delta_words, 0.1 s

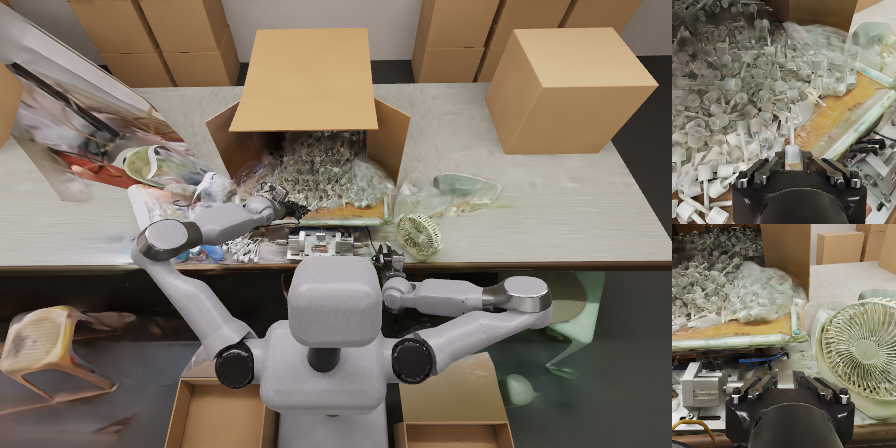R 163 1159 638, -3 51 86, 100 9 -2, 19. L -133 1135 793, 48 71 52, 73 0 -68, 18. Camera 1307, -2 84 54, 100 2 0

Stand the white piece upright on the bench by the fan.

R left 31 up 55 away 28 tipnear 4 ccw 4 tipleft 5 open 6 L right 19 up 7 near 3 tipaway 5 ccw 1 tipright 6 close 5
